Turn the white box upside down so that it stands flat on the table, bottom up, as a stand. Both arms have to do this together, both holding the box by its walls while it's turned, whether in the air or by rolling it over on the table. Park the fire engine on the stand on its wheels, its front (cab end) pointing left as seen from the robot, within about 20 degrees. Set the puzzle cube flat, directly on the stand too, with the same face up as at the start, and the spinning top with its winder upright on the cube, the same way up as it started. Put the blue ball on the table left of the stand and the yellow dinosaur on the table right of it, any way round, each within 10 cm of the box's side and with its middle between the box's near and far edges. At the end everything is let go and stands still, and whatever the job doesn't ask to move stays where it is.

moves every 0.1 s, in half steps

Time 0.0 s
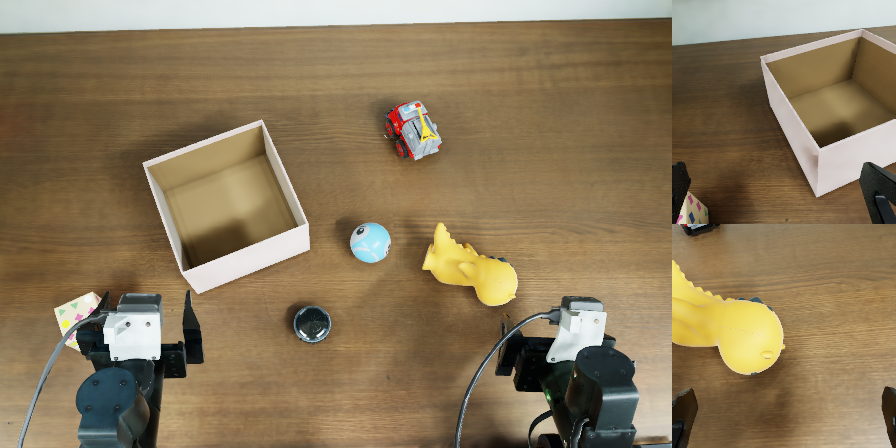C568 R570703296499559581600508495094 L444688301493532594599510504094

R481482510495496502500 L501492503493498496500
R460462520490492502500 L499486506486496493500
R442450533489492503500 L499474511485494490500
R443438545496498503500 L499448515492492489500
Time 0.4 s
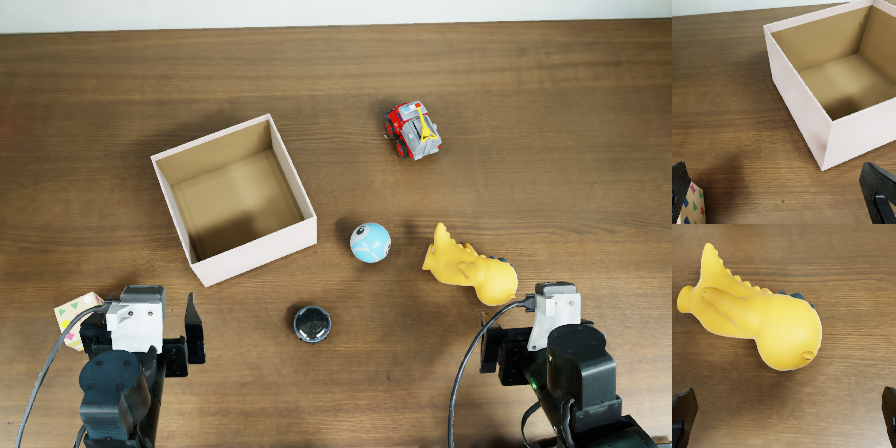C568 R561702298491566574600507506094 L444692302493544590600508504094

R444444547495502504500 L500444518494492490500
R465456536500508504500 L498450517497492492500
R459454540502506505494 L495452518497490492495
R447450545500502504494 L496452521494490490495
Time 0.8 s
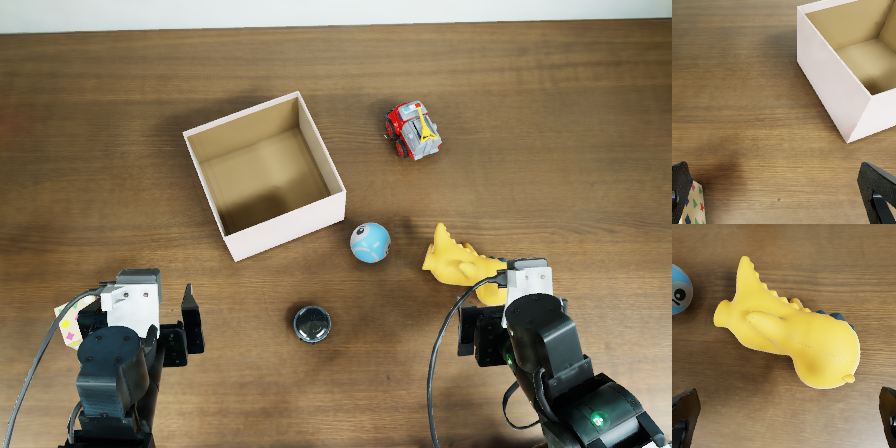C568 R553699303489572569599507508090 L444689303492551585600504507090

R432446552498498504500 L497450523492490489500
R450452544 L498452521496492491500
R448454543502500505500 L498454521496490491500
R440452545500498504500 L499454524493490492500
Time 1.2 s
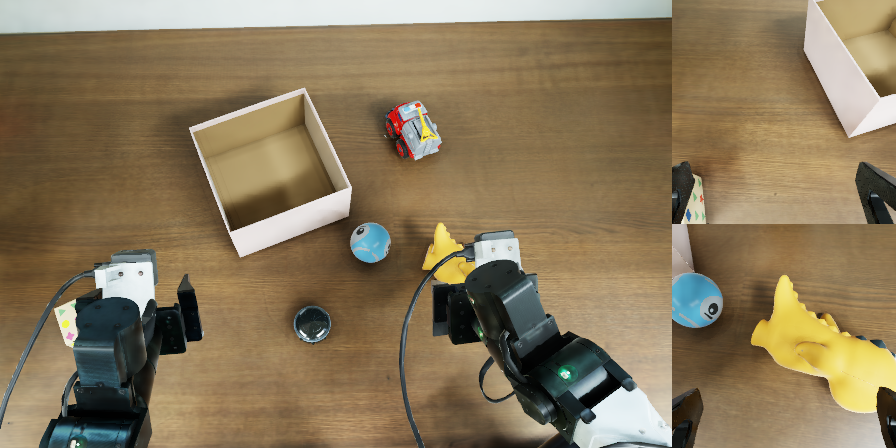C568 R544696308487576564599507512089 L444687305491560580600501510089

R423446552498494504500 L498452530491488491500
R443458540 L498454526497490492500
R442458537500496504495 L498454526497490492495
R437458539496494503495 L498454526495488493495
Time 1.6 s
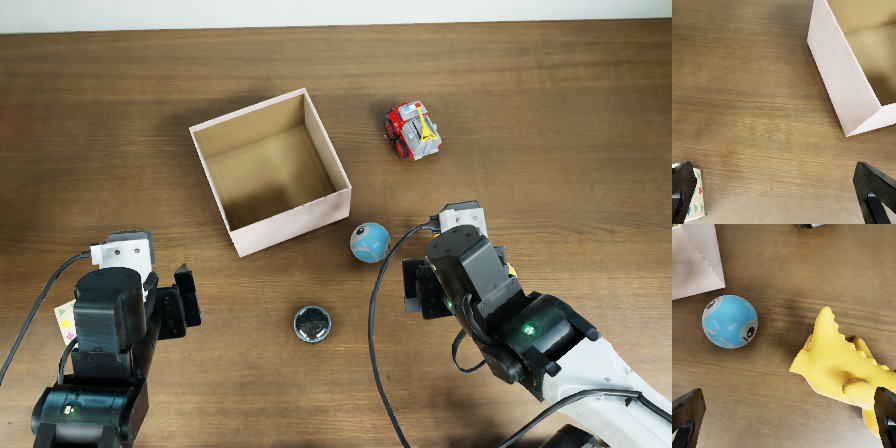C568 R535692314486579560599506516085 L444685308491567573599499514086

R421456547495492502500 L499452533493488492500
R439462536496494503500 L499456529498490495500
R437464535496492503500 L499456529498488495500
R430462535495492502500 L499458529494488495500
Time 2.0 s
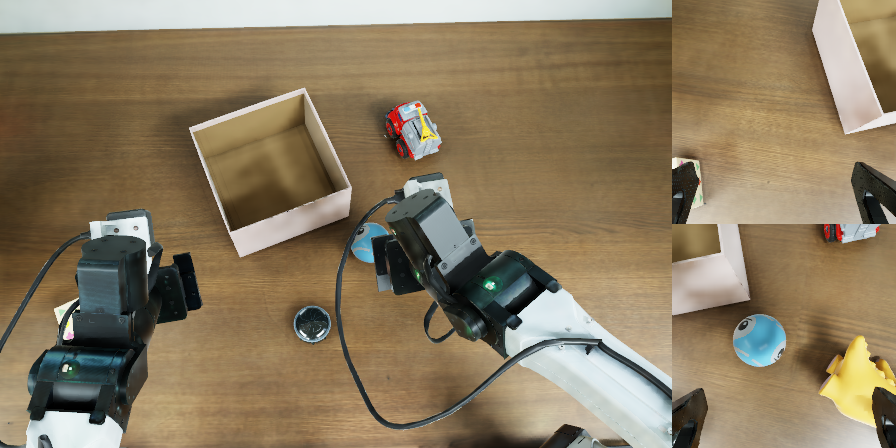C568 R525689320485582555598504520084 L444684310490575565598497518085

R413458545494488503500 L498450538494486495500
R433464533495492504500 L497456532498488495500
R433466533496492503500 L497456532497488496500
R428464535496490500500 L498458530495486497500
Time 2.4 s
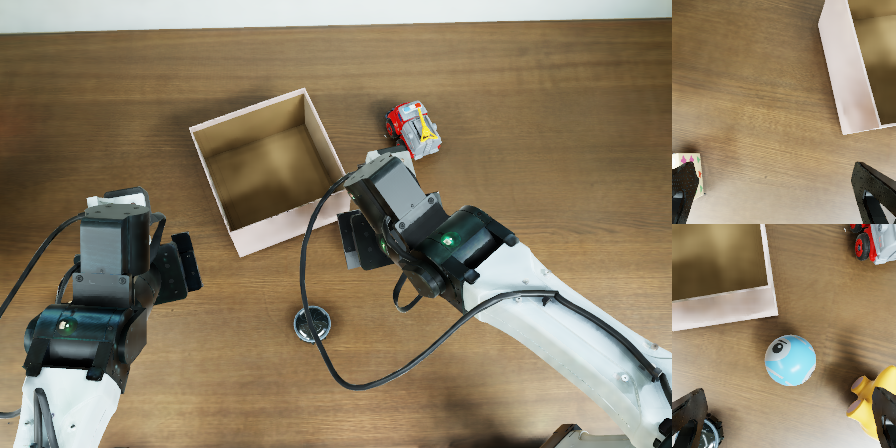C568 R515685325484585550597504524084 L444682313489581557597497523085

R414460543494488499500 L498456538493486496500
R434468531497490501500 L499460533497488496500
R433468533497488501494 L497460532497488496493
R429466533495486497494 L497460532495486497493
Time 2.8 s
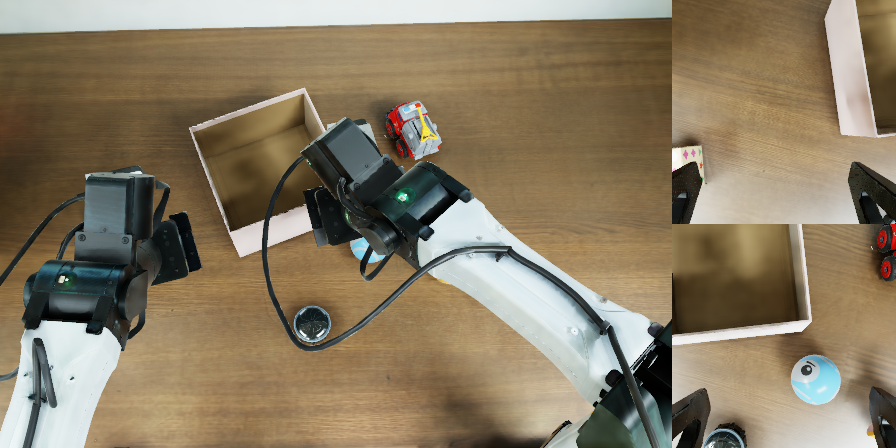C568 R506682331485588544596503528080 L444680316487586549596498528080

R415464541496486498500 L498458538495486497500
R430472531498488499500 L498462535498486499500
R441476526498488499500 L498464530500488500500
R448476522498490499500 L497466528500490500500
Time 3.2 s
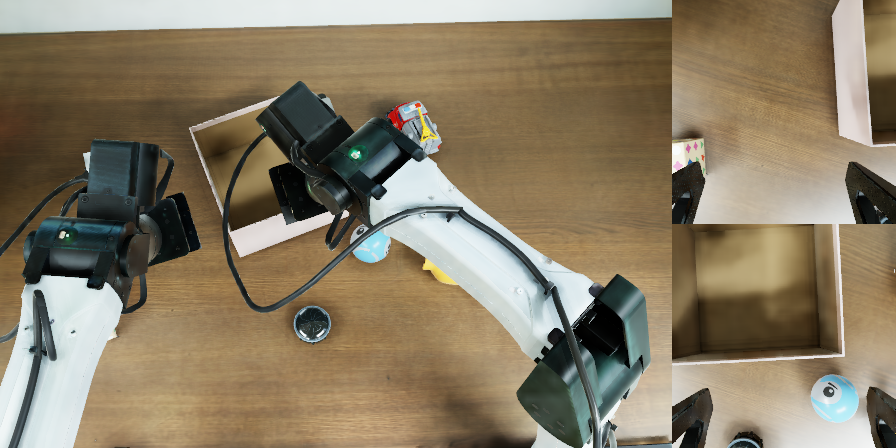C568 R496679336485590540594501533079 L444678319486590542594499533078

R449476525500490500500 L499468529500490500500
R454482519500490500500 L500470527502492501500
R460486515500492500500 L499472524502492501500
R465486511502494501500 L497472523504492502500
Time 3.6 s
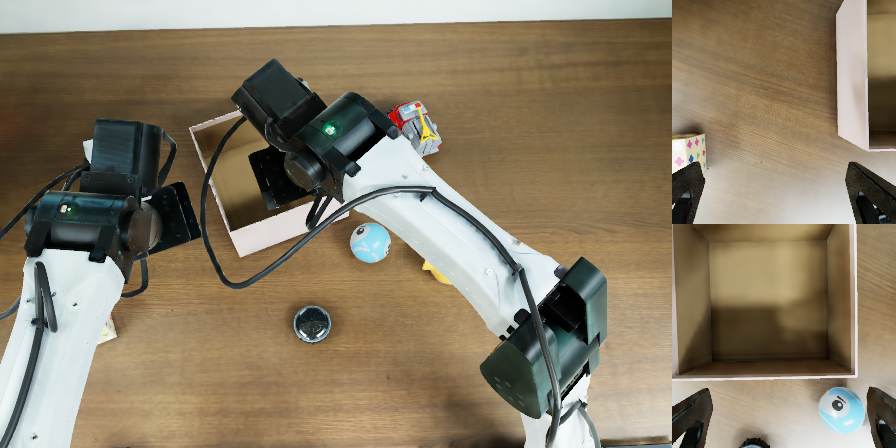C568 R491677339485591538593500536079 L444678320485592537593500536078

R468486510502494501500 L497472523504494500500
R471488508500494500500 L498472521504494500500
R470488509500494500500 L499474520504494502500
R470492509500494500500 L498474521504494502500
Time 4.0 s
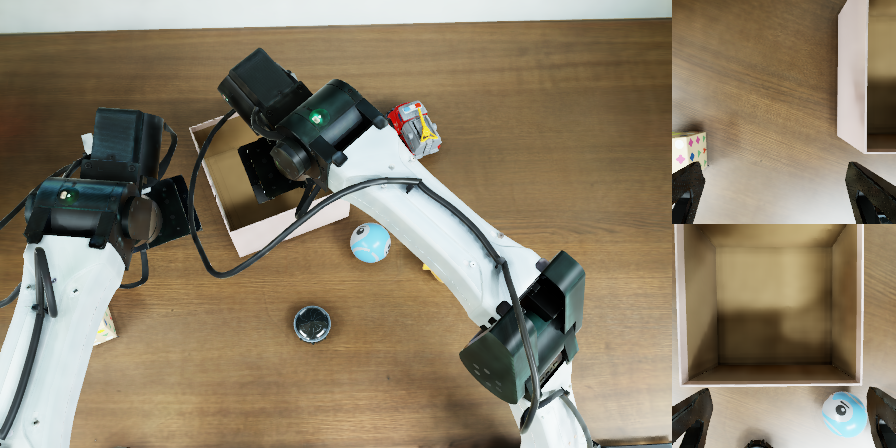C568 R488676341486592537593499537079 L444677321485592535593501538078

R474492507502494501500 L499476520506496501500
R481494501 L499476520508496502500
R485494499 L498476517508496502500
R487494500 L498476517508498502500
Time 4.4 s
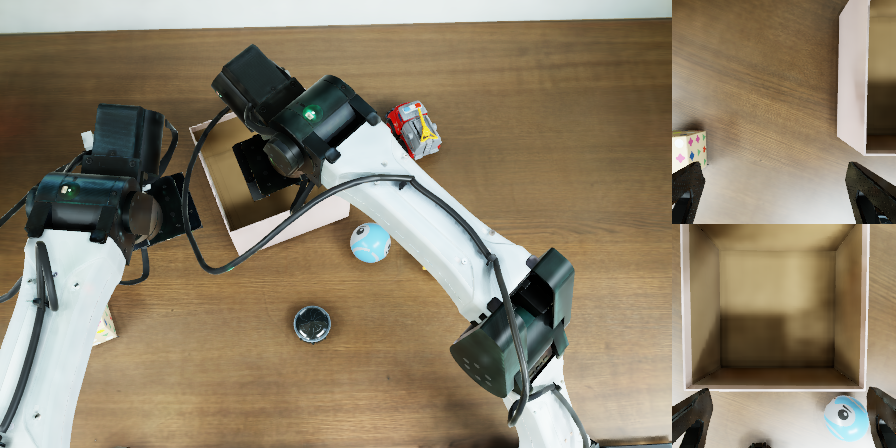C568 R487676341486592537593499538079 L444677322485593534592501538078

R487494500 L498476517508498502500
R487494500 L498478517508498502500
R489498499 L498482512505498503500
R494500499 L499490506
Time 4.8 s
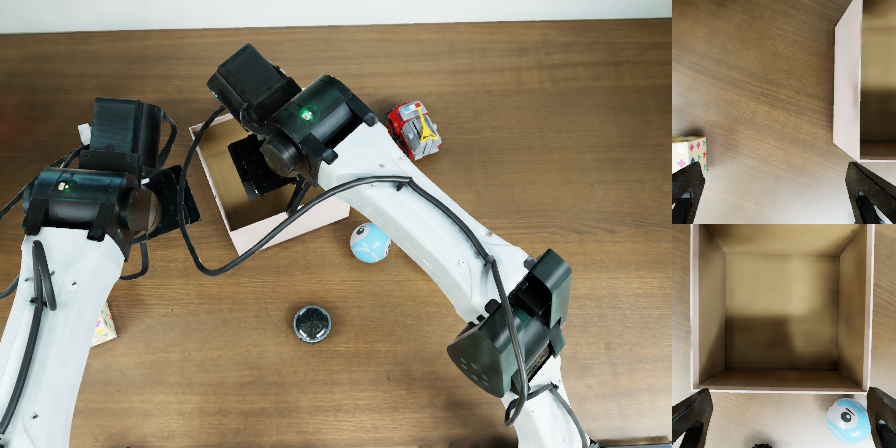C568 R485675341484591537592500539079 L444674323484591537592500539078

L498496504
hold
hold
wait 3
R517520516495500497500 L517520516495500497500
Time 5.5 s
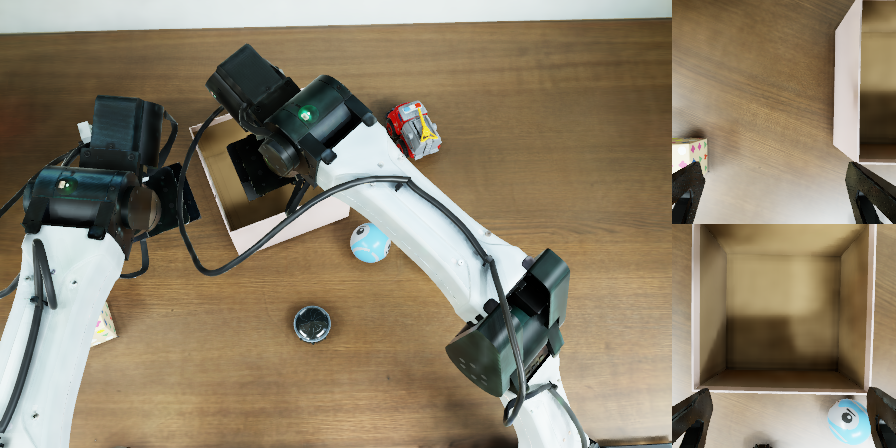C568 R485675341484591537592500540079 L444674324483591537592501539078

R533538528490502497500 L533540531489502494500
R540546536487502495500 L540550536488502494500
R555554547486504493500 L544552541489500492500
R555558547486502493500 L547546545491500491500
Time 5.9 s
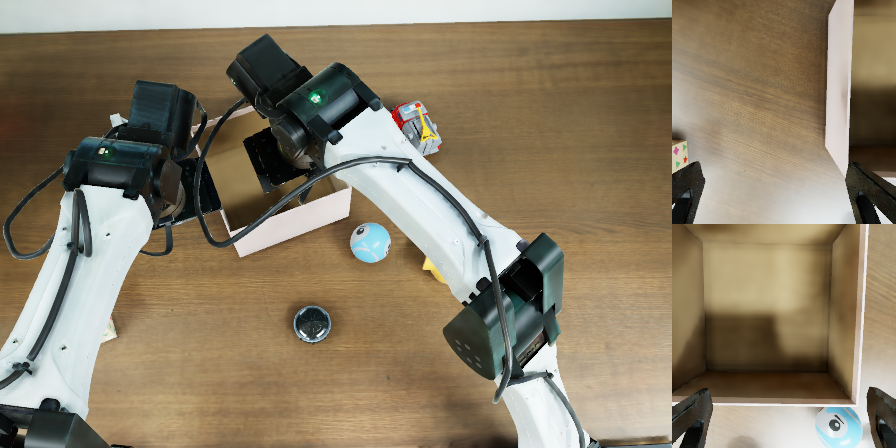C568 R490682346487594531592499539079 L449682330484594529592503538078

R548550543487502495500 L548544543491500491500
R534530529490500497500 L535532527493500492500
R529522526494500499500 L530524525496500491500
R526518525494500499500 L528518524497500492500
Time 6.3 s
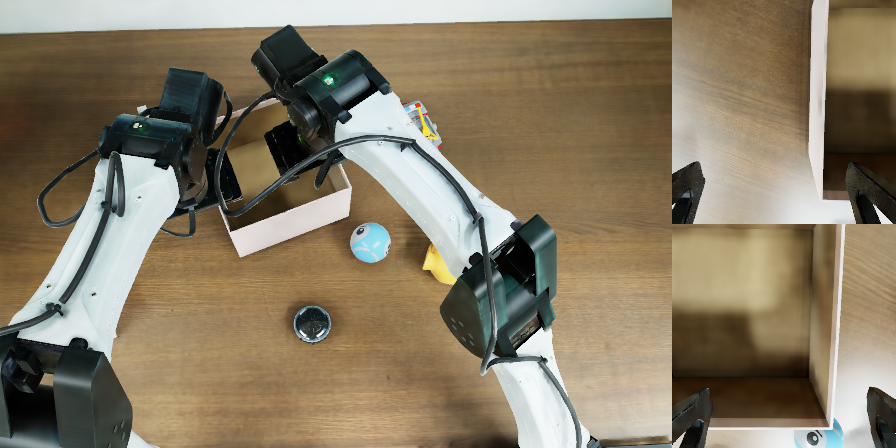C568 R496688351490596526592499539079 L454688334486596524592504538078

R527518526 L528522524497500492500
R528520524494502499500 L527524518496500491500
R526518520 L523520517497500492500
R520514517 L521514516499502493500
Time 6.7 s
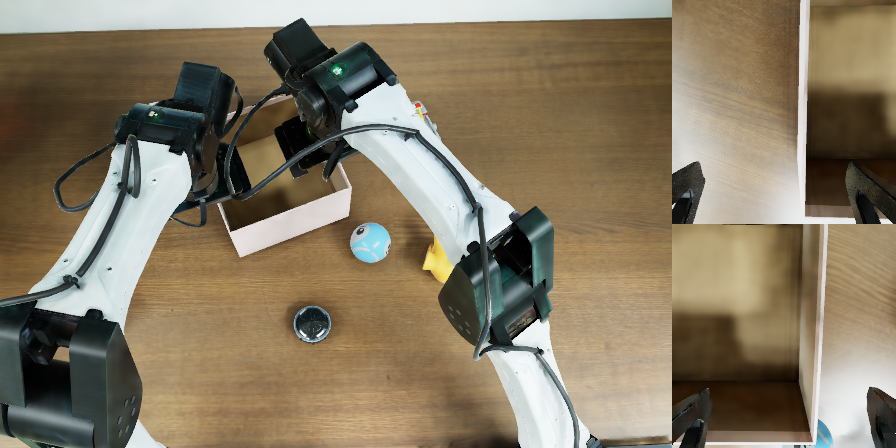C568 R498691353491597523592499539079 L456691337488597522592503538078

R518512516496502500500 L520514513498502495500
R520514517 L520514513498502495500
R522516518 L520514513497502494500
R521514516496504498500 L518512509497502494500
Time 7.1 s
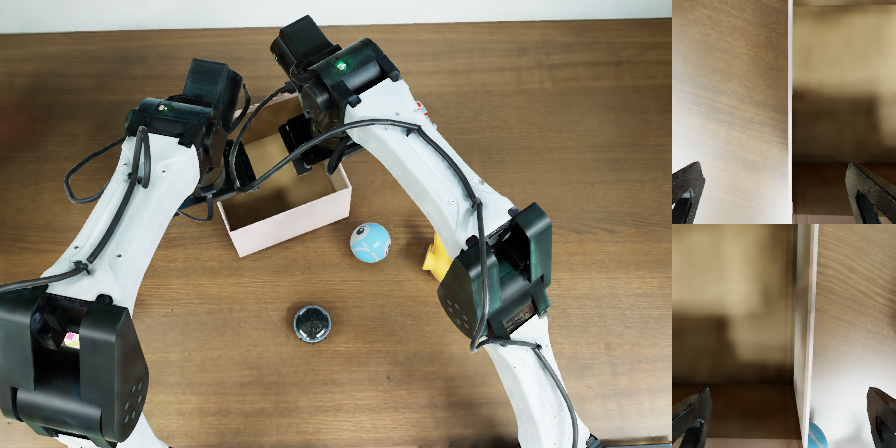C568 R500693355491597522592499539079 L458693339488597521593503538078

R517510511 L515508506498500495500
R513508509 L511506501
R511504508 L509506500
R511502508 L509506500
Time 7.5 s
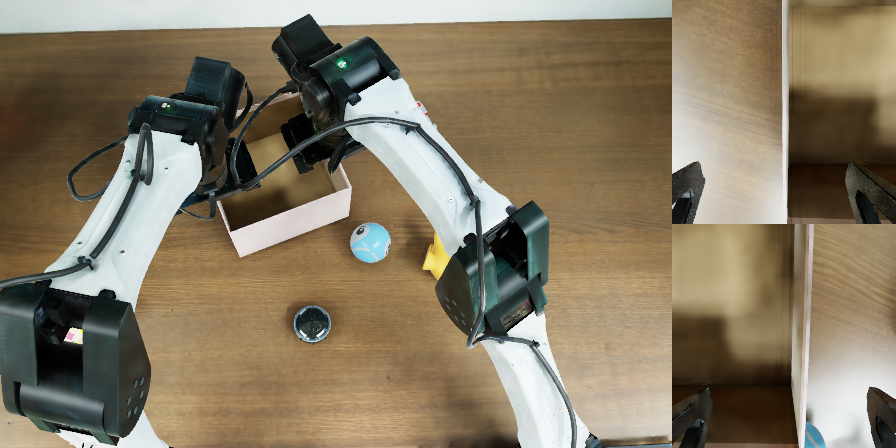C568 R500693355492597521592499539079 L459693340489597521592502538078

R511502508 L509506500
R511502506 L507504499
R509502505 L506504501
R504502502 L504502502
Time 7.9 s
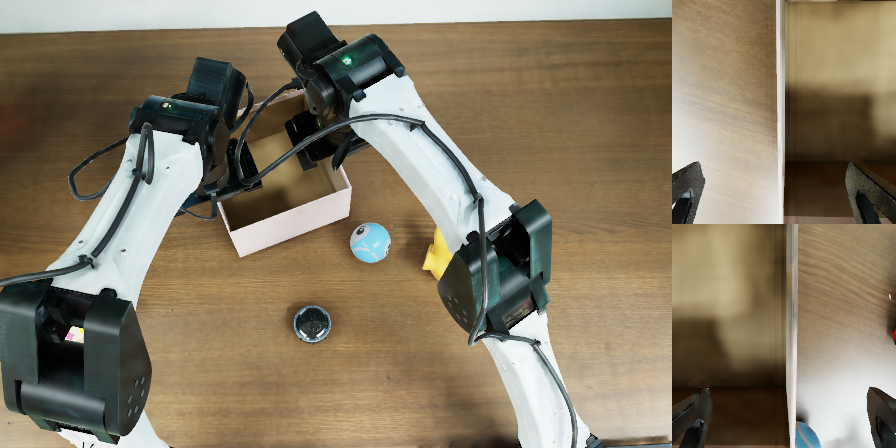C568 R502693356492597521593499537079 L460694339490597520593501538078

hold
hold
hold
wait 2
R501522498496500500500 L502522501496502498500
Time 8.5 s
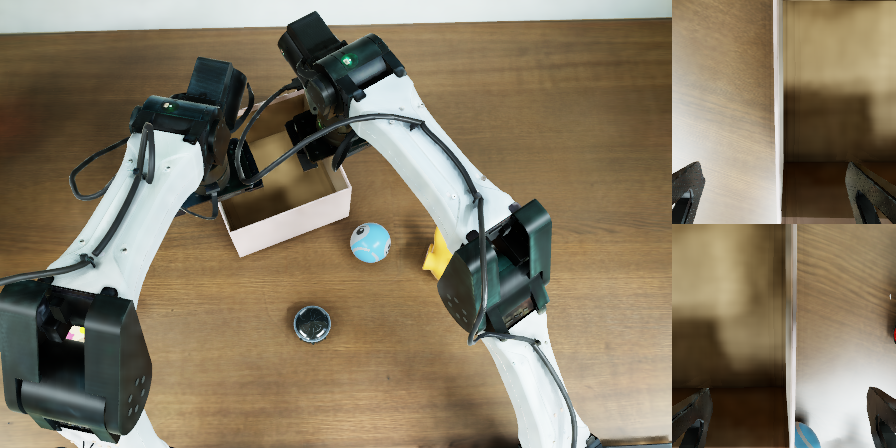C568 R502694356492597521593499537079 L460694340491597521593501538078

R503546499492500498500 L504546502493502496500
R504564500492500498500 L502562496492502498500
R505576498493500496500 L496570487491502500500
R508572493493500496500 L491568477488502501500
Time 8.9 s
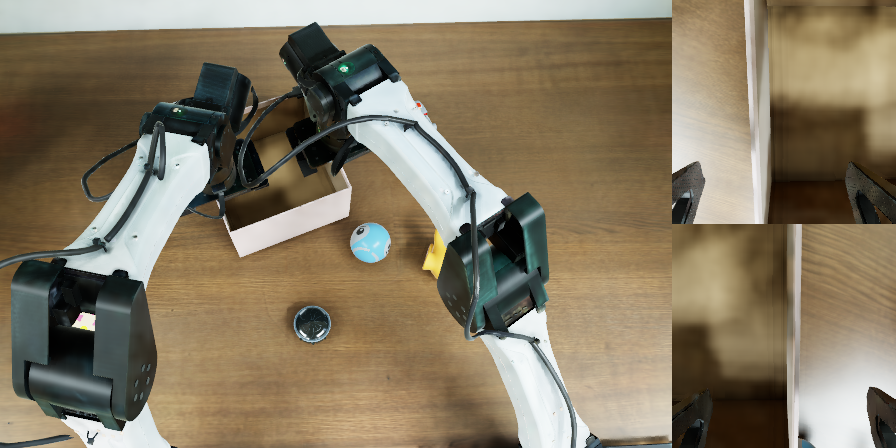C568 R501701357492598519593500537079 L461701343493597522593498538078

R506560492 L491562475488502501500
R506538492496500498478 L492546476490502502479
R505520494498500499478 L492532476490502502479
R505510496498500499490 L491522477492502503490
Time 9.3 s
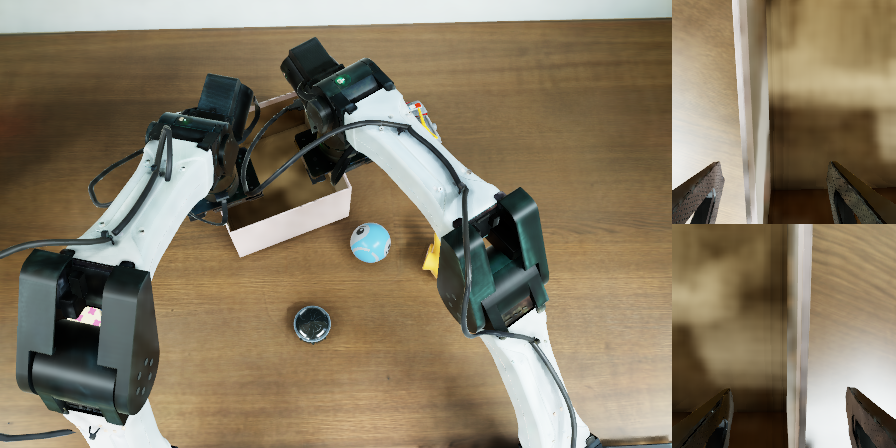C568 R502707356493598518593500538057 L462705342493598521593498538057

R505504496 L491520479492502503500
R504504497 L491520479492502503500
R504504497 L489520478492502503500
R504504497500500500460 L493516483494502503460
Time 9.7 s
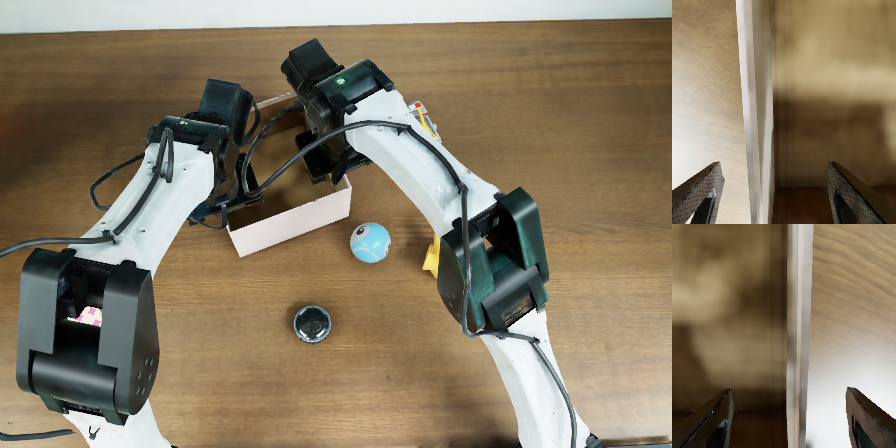C568 R502708356493598517593500538047 L461707341493598519593500537047

R504502497500500500460 L496508491496502503460
R503496499500500500464 L496504495497500501464
R499490502502500501482 L496502498499500502482
R497490501
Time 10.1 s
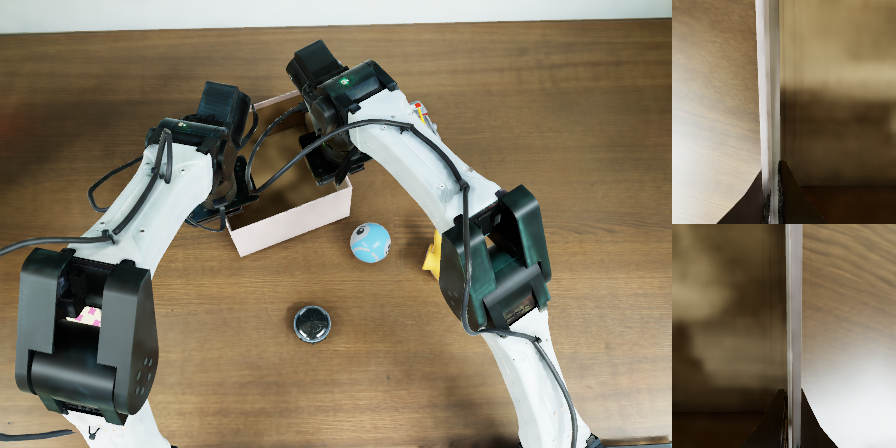C568 R503709356492599515593502536004 L460707340493598518592500538004

R499490502505498498500
R499490502505498498500
R499476497 L497488496
R498462495504500497497 L496472495499506502497
R493462467504510497497 L485472481500516500497
R483462442507520499497 L476474472502526501497
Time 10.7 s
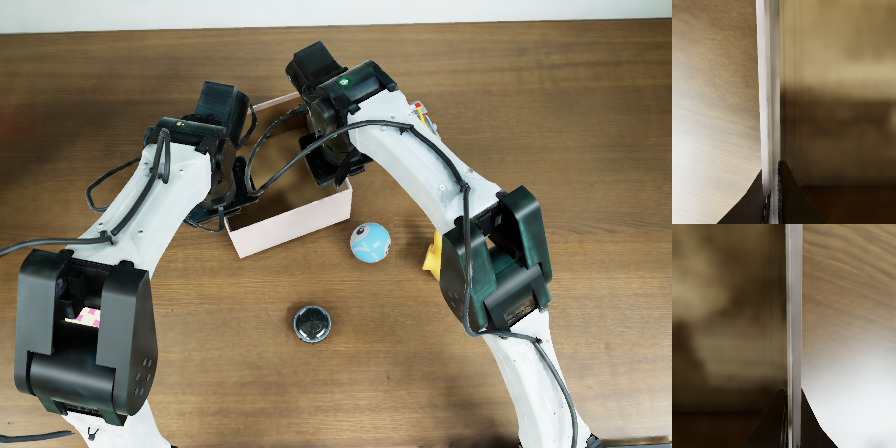C568 R503708353493599514594502533004 L460707338494598517593500536003

R482466430507522499497 L473476466504528502497
R479468428508524497497 L468478463504530502497
R478468434510524498497 L468480470505530503497
R479470437510524498497 L470478471505528503497
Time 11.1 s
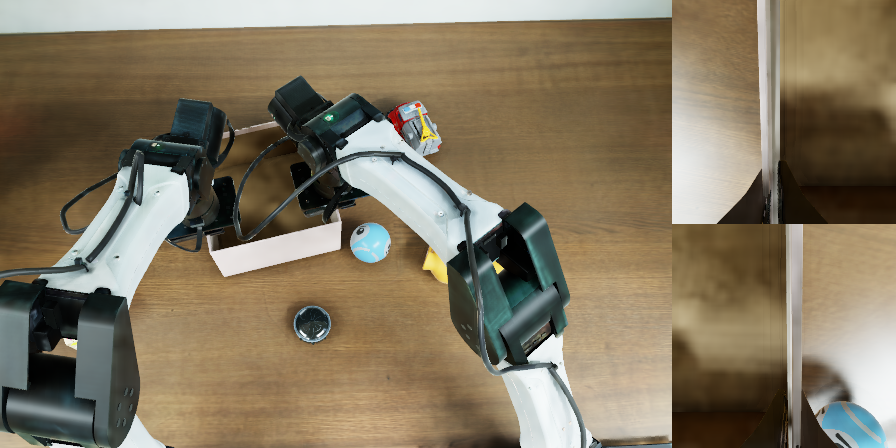C568 R500708341496599514598501521004 L456706332497599516597499523003

R482470448510520498497 L474478477504526505497
R485472460510516498497 L479480484506522505497
R486472470510514498497 L481480488507520504497
R486474475512510499497 L483480489507516504497
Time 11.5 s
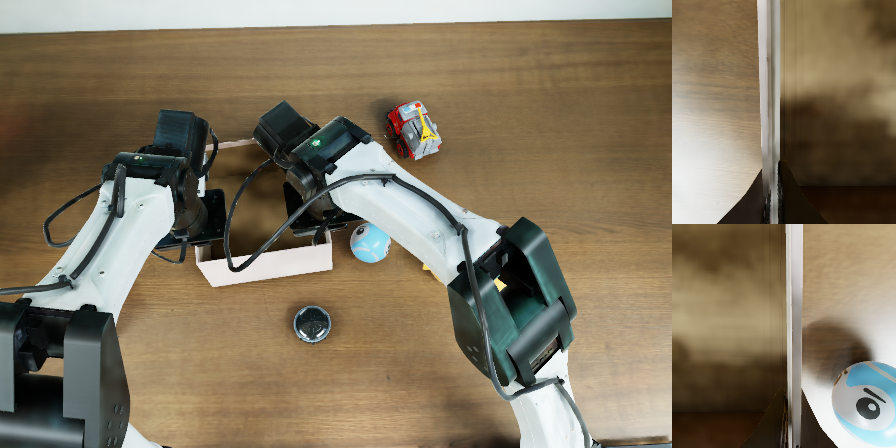C568 R498707333498599514599500512004 L454706328500599516599498515003

R489474478512508499497 L485480490506516505497
R491474482510508498497 L488480494506514505497
R491474486510506498497 L488480494506512505497
R491474486512506499497 L488480494506512505497
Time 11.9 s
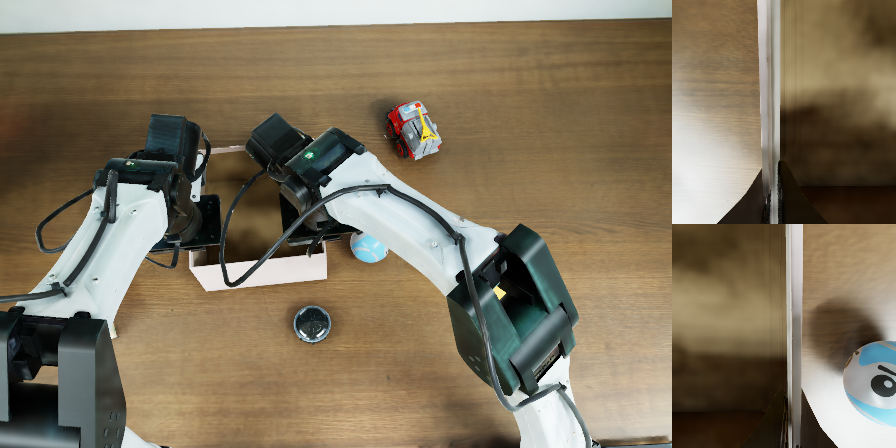C568 R497707330499599514600500508004 L453706327500599516599498510003

R492474485510506498497 L489480492507512504497
R494474490510504498497 L491480495507510504497
R493474496512502499497 L492480498506508505497
R497474501510500498497 L496480500506508505497
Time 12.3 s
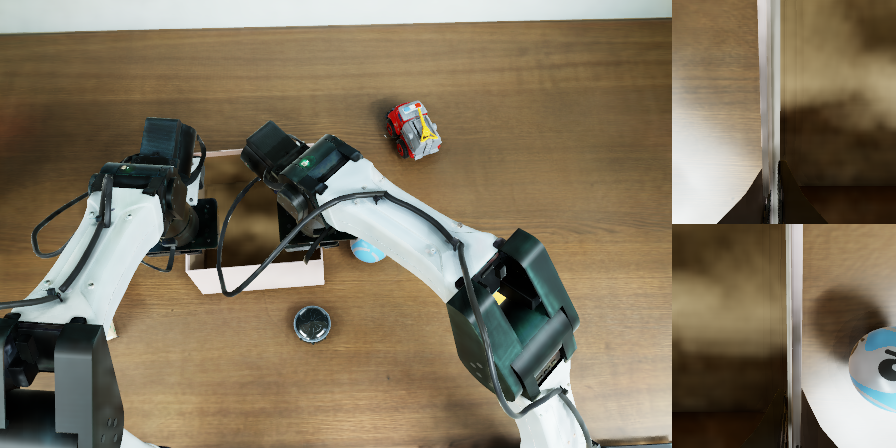C568 R497707328499599514600500505004 L452706326501599516600498508003

R497474501510500498497 L493480501506506505497
R496474503510500498497 L493480501506504505497
R496474503510500498497 L493480501506504505497
R498478504510498498497 L493482501504504505497
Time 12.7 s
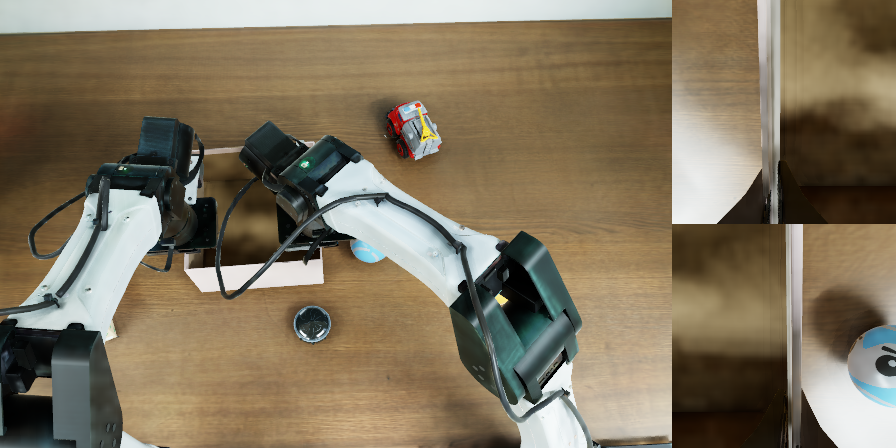C568 R496705328499599516600500505004 L452705326501598518600498507003

R499484502507498499497 L494488499503504504497
R499492502 L496496500
L496500500
L496502498
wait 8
R502508501 L497512501
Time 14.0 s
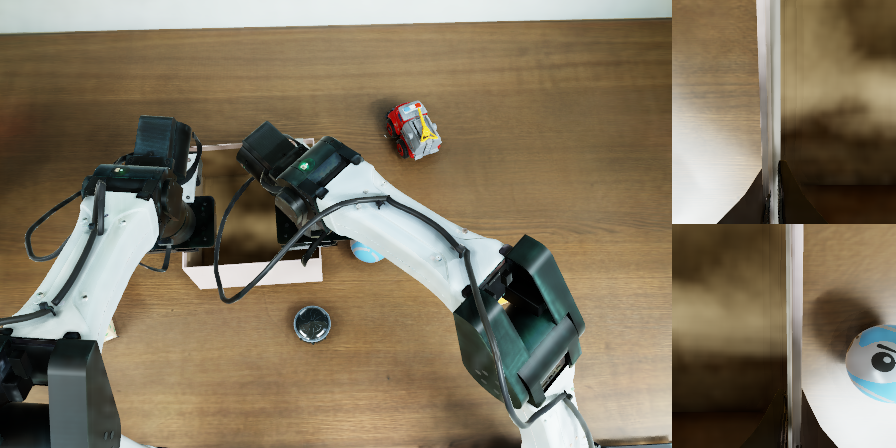C568 R496704328499598518600500504004 L451703327500598520600498506003

R502520501 L497522501
R502522501 L497526496
R504524497 L499530493
R504518497 L499526493
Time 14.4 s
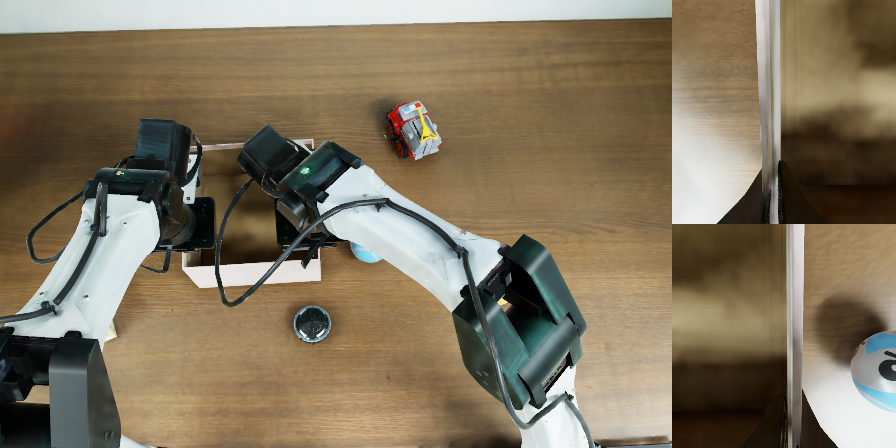C568 R496706329499598520600501504004 L451705327500598521600499506003

R505516496 L501522494
R506514497497498496533 L501520494496500500533
R505514496497498496533 L501520494496500500533
R505516496493504501520 L507518495496496495520
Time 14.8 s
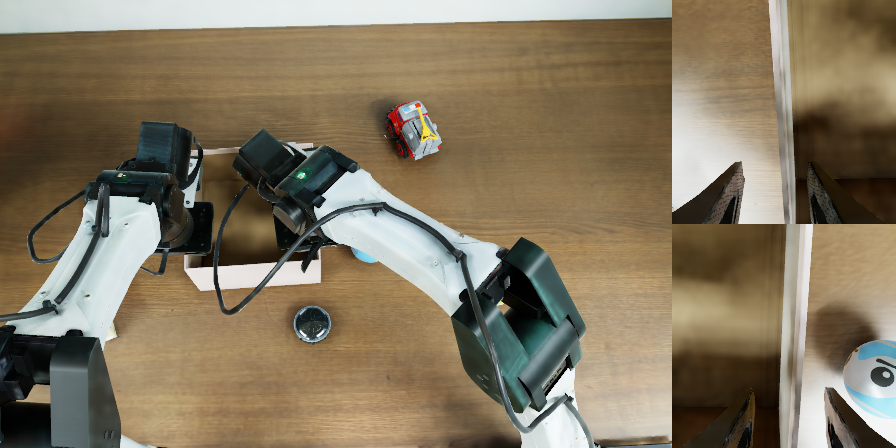C568 R496705329501597524599496511035 L449706326495598520600505501035

R504520493488512505500 L515514497498490487500
R502520492487514507500 L519512499498488487500
R498520490487512507500 L518506500500488487500
R499518493479510505500 L516502504489490487500
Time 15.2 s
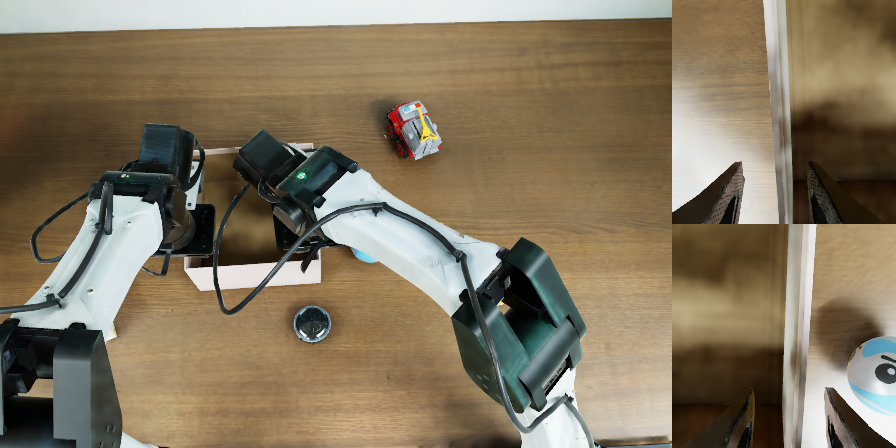C568 R496705328500598522600498509035 L450708326496598518600503503035

R503516499470508502500 L511500506478492491500
R497514510460506499500 L507494517470494493500
R486514518456504502500 L502482535470494493500
R480516517460500504500 L501478537476496494500
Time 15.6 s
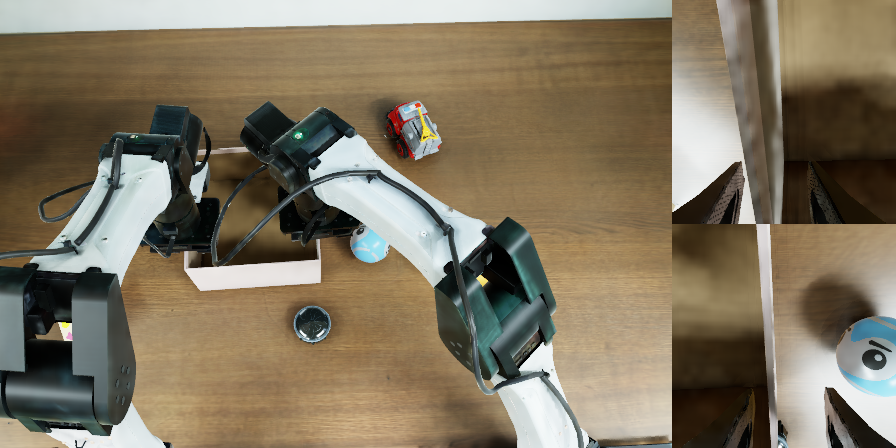C568 R498705329504600501600496504035 L451709325499600495600502503035

R479516514467498507500 L500482534479496496500
R480514508478496507500 L497482528490496497500
R484512505489496508500 L495484527
R487512502493496505500 L494484520505496498500
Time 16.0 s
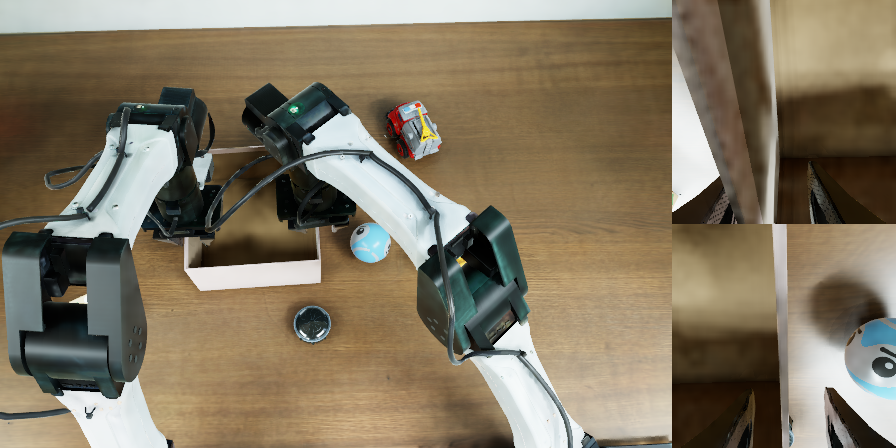C568 R496705330502600491600498504035 L452709326499599486600501503035

R492512503496496503500 L495484518505496498500
R493512505497496501464 L494486515505496498464
R495514504496498500464 L495488513505496498464
R496512503496498500488 L496494507503498499488
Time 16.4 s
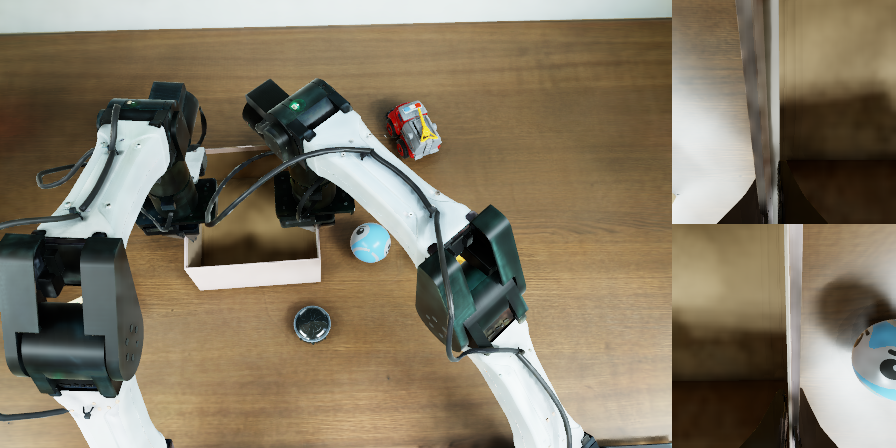C568 R495705331500599490600501504004 L451708328502599487600499508003

R498514499 L500496504
R499514497 L502494505
R499514497 L500496504
R500498496 L502480505
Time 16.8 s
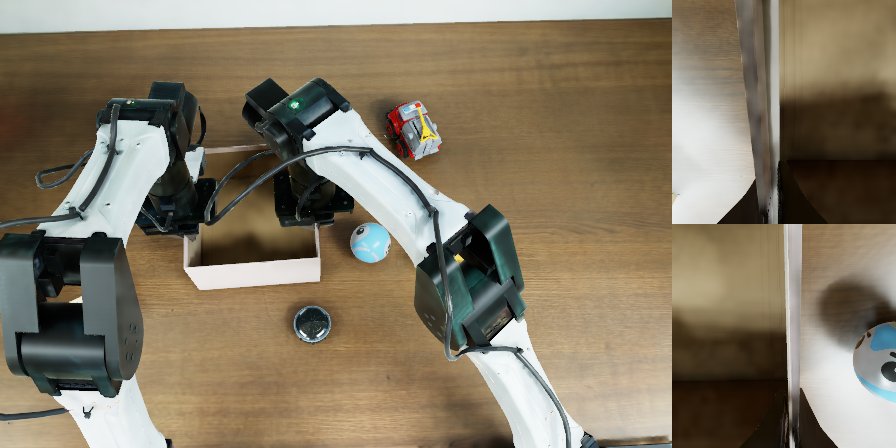C568 R495705331500599489600501504004 L450708328502599487600500508003

R502482496 L503464504
R504472497508498497497 L503456504511504501497
R504470502519498499497 L503454506522504500497
R507474499518498496497 L503458504521504502497
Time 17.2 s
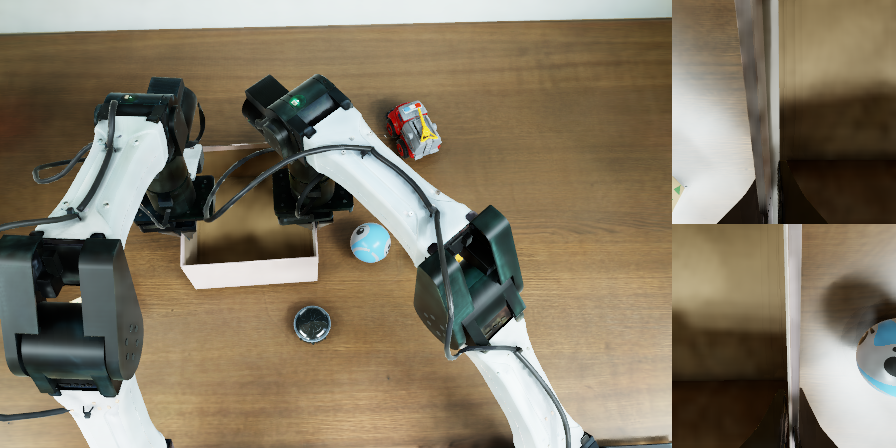C568 R494704331498599489600503504004 L450706328500599488600501508003

R512472495514498494497 L505460498518504500497
R512476495511498492497 L506468497513504500497
R511484492509498491497 L507474495510504498497
R509486496508498493497 L507476495510504498497
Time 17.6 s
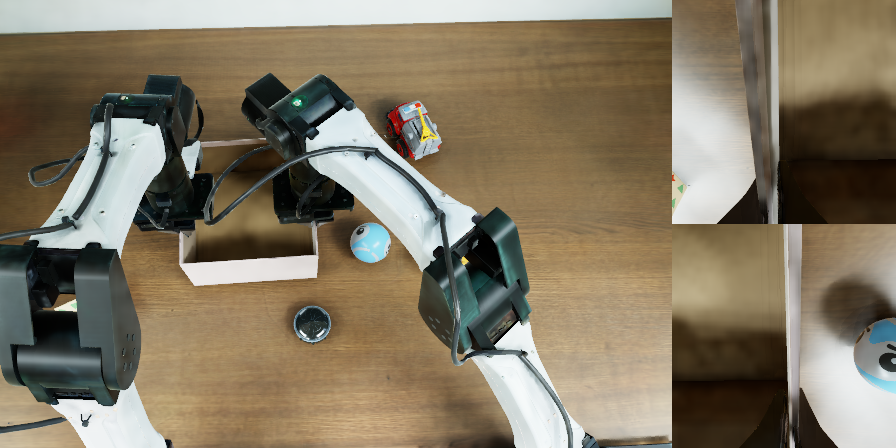C568 R495702331497600492600503504004 L450704328500600490600501508003

R510486494508498493497 L507476495510504498497
R509486496508498493497 L506478497510504498497
R507492499505498494497 L505482498507504499497
R506502501503498495497 L504490500
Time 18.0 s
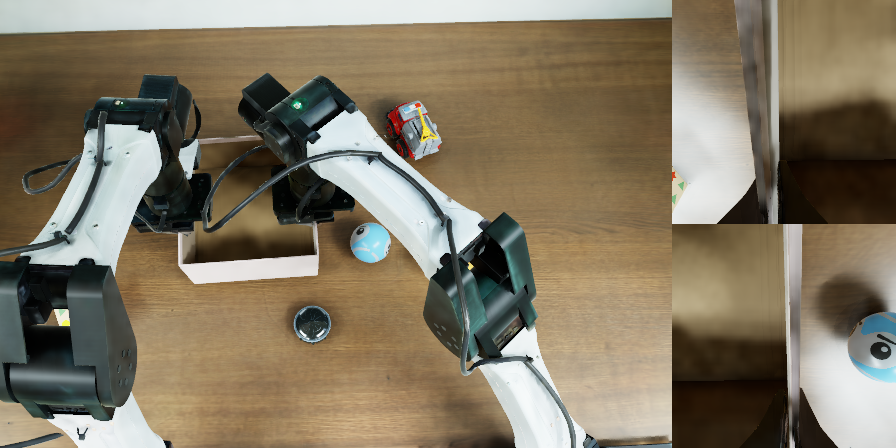C568 R495699330498600495600502504004 L450701328500600494600500508003

R506510501 L504498500
R507510499 L505500498
R505510498 L503498499
R504510500 L503498499
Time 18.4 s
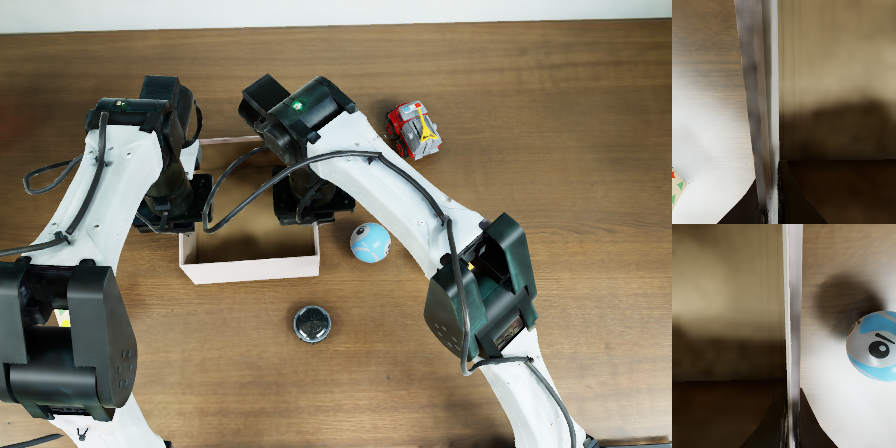C568 R495699330499600495600501504004 L450701328500600494600500508003

R504508502
R504508502
R503494504513498498497 L503484504513504500497
R503482506526498498497 L502470505527504500497
R505474512538500497497 L500462513539504502497
